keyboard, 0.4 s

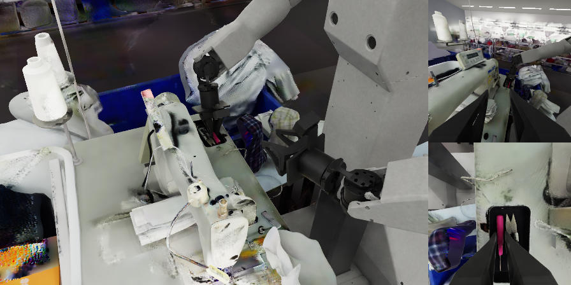R -3 781 950, 12 94 -32, -93 -1 -37, 16. L 119 521 613, -63 8 78, 77 -12 63, 39. Camera 781, 0 65 76, 100 0 0

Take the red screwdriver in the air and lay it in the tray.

R> d2 r48 w3 q1 z29
